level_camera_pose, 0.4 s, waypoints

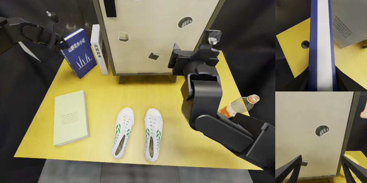R 158 259 308, 5 7 100, 100 1 -5, 75. L -359 413 503, 32 82 48, 84 0 -55, 33. Base. Camera 651, 1 87 50, 100 -1 0
R539565327505507600600501495075 L410603376532582548584500445033 B500500500

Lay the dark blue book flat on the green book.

R539565327504507600600501496076 L411597379532577555584503447000
